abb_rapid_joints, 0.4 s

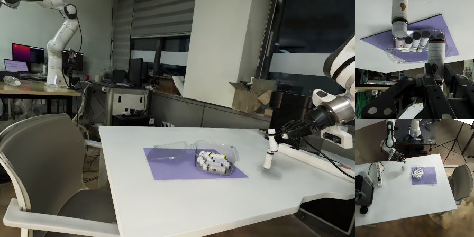R joints -59 33 27 -121 50 127 -137, 531 -135 149, 33 73 -60, -90 43 4, 22. Camera -5 384 302, 94 -29 -20, -26 -96 13
MoveAbsJ [-58.9,33.2,27.2,-120.6,49.7,126.6,-137.3], vmax, fine, tool0;
g_MoveTo 22.5;

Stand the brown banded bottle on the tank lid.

MoveAbsJ [-65.7,50.3,27.3,-110.1,50.4,116.5,-147.7], vmax, fine, tool0;
g_MoveTo 0.0;
